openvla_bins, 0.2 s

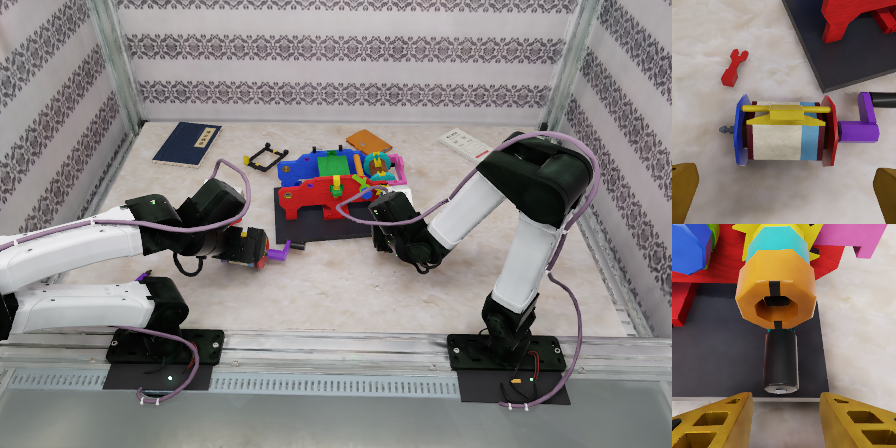R 117 10 1128, -9 -17 98, 99 -9 7, 34. L -199 30 1003, 16 4 99, 98 14 -17, 92. Camera 820, 0 -73 -69

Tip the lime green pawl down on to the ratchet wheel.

128 128 120 130 126 129 94 128 128 128 128 128 128 254
